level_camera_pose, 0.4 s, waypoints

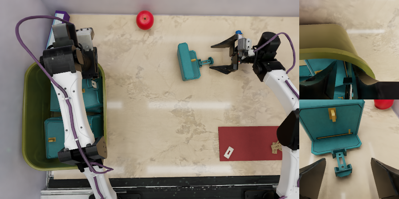R 298 819 277, -99 10 7, 7 -6 100, 86. L -173 732 177, 10 97 24, 99 -12 6, 22. Camera 870, 4 99 12, 100 -4 0
R574705319401510507507494600086 L457683294510597524599488506022

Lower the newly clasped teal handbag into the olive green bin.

R574712318401512508508499600086 L457677294511595531599487504022
